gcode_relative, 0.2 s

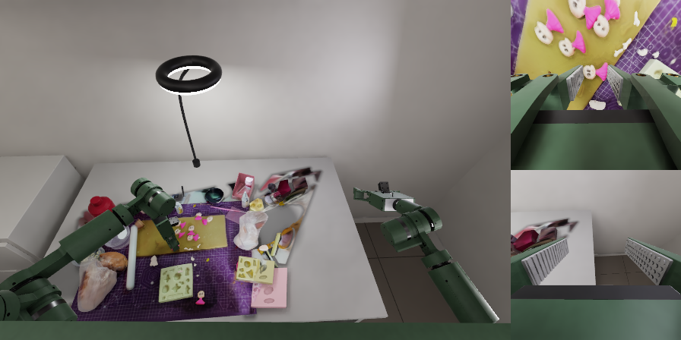R 671 -429 174, 75 -2 -66, -2 -100 2, 85. L 521 304 35, 0 0 -100, -77 -63 0, 39. Base. Camera 114 -2 905, 67 -1 -74, 0 -100 1

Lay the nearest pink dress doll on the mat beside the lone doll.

T2 G91 G1 X-2.7 Y-4.6 Z0.2 A-0.1 B-0.1 C-0.3 S35.8
